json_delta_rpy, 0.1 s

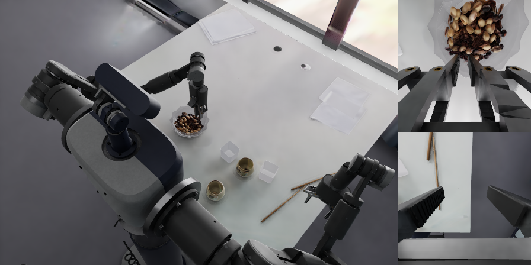R 450 -408 123, -4 1 -100, 1 -100 -1, 75. L 483 225 80, 0 -2 -100, 2 100 -2, 16. Camera -158 -403 1240, 41 40 -82, 70 -71 0

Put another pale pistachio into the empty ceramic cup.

{"left": {"position": {"x": 2.3, "y": 7.4, "z": -0.1}, "rotation": {"roll": 0.5, "pitch": -0.4, "yaw": -1.4}, "grip": 0.25}}
